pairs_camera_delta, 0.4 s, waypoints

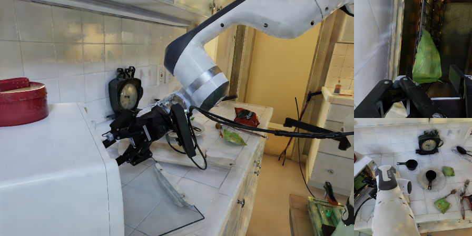R -155 85 527, -74 52 -43, -25 -80 -54, 55. Camera 360, 6 -95 -31

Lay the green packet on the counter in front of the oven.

position x=-17 y=+12 z=+0 rotation rx=+0.5 ry=+1.4 rz=-2.3 grip=-1
